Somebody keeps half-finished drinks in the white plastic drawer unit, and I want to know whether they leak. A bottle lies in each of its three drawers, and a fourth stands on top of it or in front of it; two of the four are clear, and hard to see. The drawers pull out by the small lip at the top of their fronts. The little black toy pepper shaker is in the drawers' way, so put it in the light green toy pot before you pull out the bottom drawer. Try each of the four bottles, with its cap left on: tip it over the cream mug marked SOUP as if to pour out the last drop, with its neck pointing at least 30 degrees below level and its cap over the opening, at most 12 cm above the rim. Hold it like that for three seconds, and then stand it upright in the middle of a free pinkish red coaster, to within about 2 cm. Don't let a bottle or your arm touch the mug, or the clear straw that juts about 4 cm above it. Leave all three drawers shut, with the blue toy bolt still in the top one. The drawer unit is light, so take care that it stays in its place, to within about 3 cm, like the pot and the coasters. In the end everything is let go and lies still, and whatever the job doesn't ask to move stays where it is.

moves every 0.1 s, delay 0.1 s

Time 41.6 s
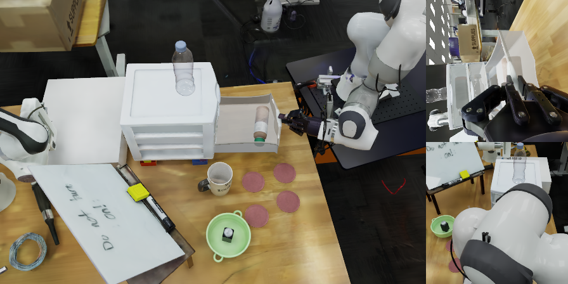C559 R564783448417529549525596485014e637649447

R498502502
R498502502
R498502502
R498502502501500500517
R498502502501500500517
R498501502501500500517
R498499502502500501508
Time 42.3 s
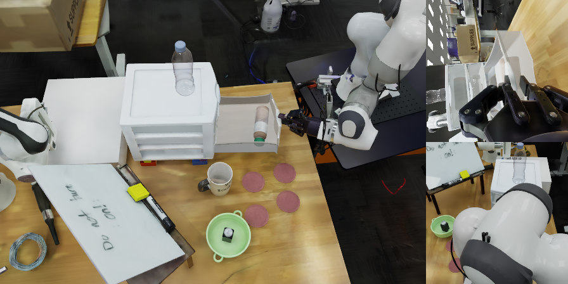C559 R564784448418530549526595484027e637649447

R498497500
R498496499
R498496498
R498495498
R498495498
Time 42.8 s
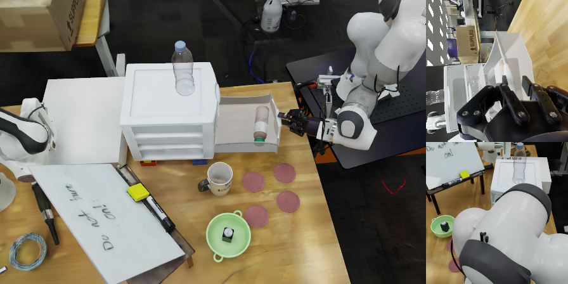C559 R564784449418530549526595485031e637649446

R499496498
R500498498
hold
hold
R512495493501500496540
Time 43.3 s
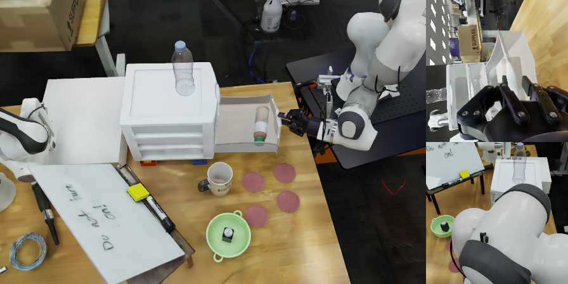C559 R564783448417528549524596485031e637649447

R525490486502500492540
R525481485503501480538
R520471486503502469528
R505464492500504460519
R494461498496506455510
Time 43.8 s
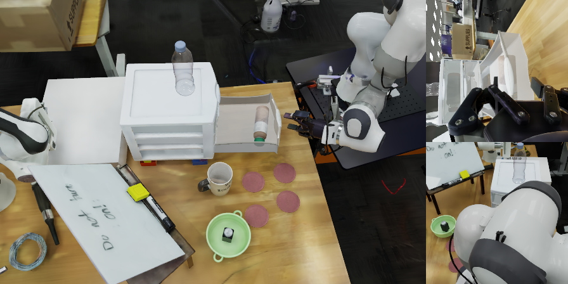C559 R570780443424539552541591492066e639645454

R485462502493506454500
R480465502490505454500
R476473497488503455500
R472479492487502456500
R464488488487501457500
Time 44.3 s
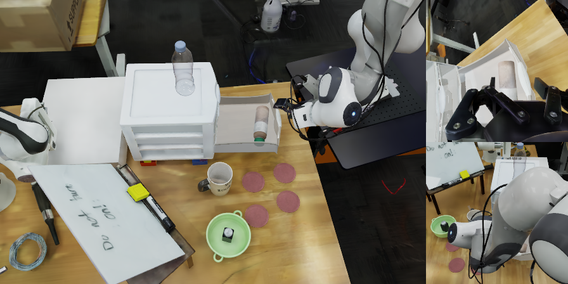C559 R562767446464575556583553481072e638636477

R456495484487499458500
R451507485489497459500
R448517486491494460500
R459527488494492465500
R470533489495491470500
